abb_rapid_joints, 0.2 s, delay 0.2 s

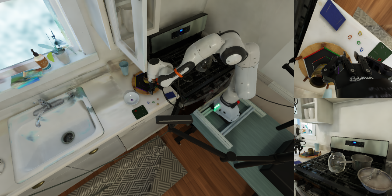R joints 45 26 3 -112 -1 137 16, 462 -408 72, 1 2 -100, 84 54 2, 39. Camera 867 132 1056, -28 -44 -85, -84 54 0
MoveAbsJ [44.8,25.5,3.4,-112.0,-0.9,137.3,16.2], vmax, fine, tool0;
g_MoveTo 39.0;

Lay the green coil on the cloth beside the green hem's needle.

MoveAbsJ [45.1,26.9,9.3,-115.7,-7.3,142.4,-8.1], vmax, fine, tool0;
g_MoveTo 40.4;
